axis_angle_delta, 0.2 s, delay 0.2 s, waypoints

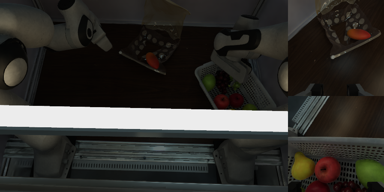R 303 -346 170, -40 11 -91, 81 50 -29, 74. L 445 207 236, 22 -30 -93, -81 -59 0, 27. Camera -298 19 1150, 45 -1 -89, 3 -100 2

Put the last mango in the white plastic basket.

right position: 2.9 3.1 1.5; rotation: -0.42 0.06 -0.91 23.8; gripper: 7.6
left position: 0.0 0.0 -0.1; rotation: 0.24 -0.64 0.73 0.6; gripper: 2.8
